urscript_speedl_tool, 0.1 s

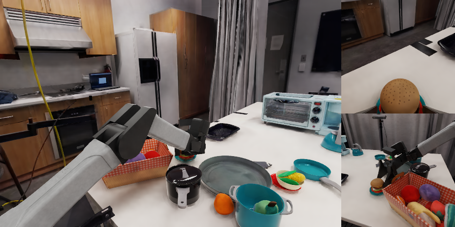R 56 379 736, -15 31 94, 99 2 15, 74. Camera 423, -1 26 96, 100 4 0

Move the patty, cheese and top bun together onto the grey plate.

speedl(in_tool([0.000, 0.000, 0.000, 0.00, 0.00, 0.00]), a=5)
rq_move(0)
